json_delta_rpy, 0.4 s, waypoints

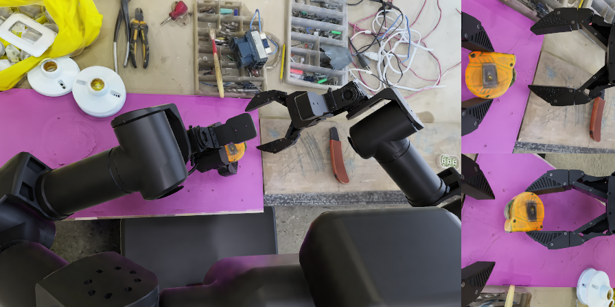R 316 -53 69, -17 62 -76, 97 26 0, 91. L 265 11 73, 13 -48 -87, -96 -27 0, 66. Camera 149 199 853, 13 -24 -96, -4 -97 24

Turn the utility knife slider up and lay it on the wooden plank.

{"right": {"position": {"x": 7.8, "y": -37.4, "z": 27.9}, "rotation": {"roll": 0.1, "pitch": 1.1, "yaw": -3.8}, "grip": 0.56}, "left": {"position": {"x": 4.5, "y": -30.5, "z": -0.7}, "rotation": {"roll": -0.1, "pitch": 0.0, "yaw": 0.0}, "grip": 0.23}}
